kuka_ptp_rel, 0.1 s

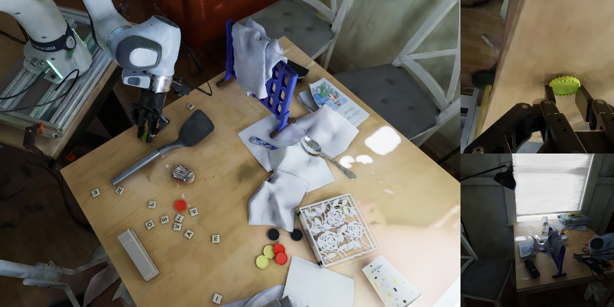R joints 0 21 -13 -148 -69 147 159, 346 -173 17, -15 -56 -82, 97 -25 -1, 30. Camera 738 -534 820, -14 43 -89, 95 30 0

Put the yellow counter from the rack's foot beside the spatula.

PTP_REL {A1 0.00, A2 -0.36, A3 -0.14, A4 -0.42, A5 -0.48, A6 0.06, A7 0.08}
GRIP(0.0)
